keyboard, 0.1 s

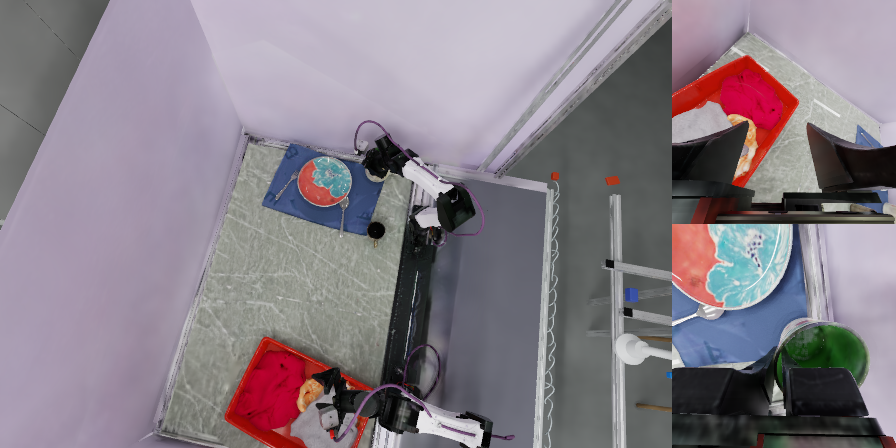R 138 1368 610, -51 82 25, 42 -2 91, 8. L -54 1175 -154, -95 31 -1, -14 -40 91, 87. Camera 1460, 0 96 28, 100 0 0

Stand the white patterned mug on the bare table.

R> d1 r11 s2 x8
